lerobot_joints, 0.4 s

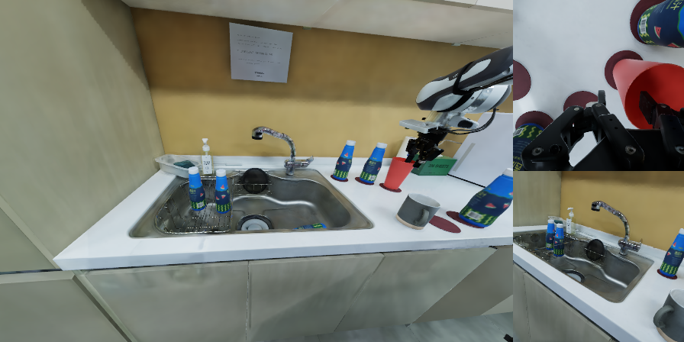R joints -31 38 -4 -69 5 111 69, 640 -407 164, 8 0 -100, 96 -26 8, 44. Camera 122 382 379, 89 -13 -43, -12 -99 5
{"j1.pos": -30.9, "j2.pos": 38.5, "j3.pos": -3.7, "j4.pos": -68.7, "j5.pos": 5.2, "j6.pos": 110.9, "j7.pos": 69.0, "grip.pos": 51}

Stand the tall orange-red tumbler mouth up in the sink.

{"j1.pos": -30.6, "j2.pos": 38.2, "j3.pos": -3.8, "j4.pos": -72.0, "j5.pos": 5.0, "j6.pos": 114.8, "j7.pos": 69.1, "grip.pos": 52}
